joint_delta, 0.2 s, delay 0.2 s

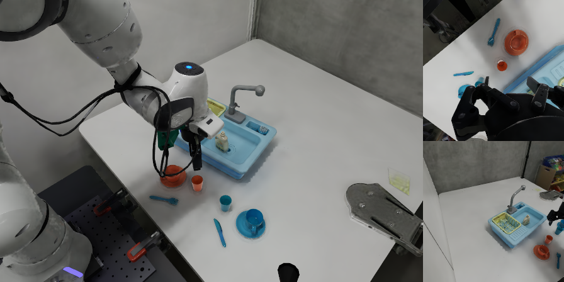R joints 2 13 -2 -147 1 159 36, 451 2 175, 0 0 -100, 57 82 0, 88. Camera 98 -436 878, 47 48 -74, 72 -69 1

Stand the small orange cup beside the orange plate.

done
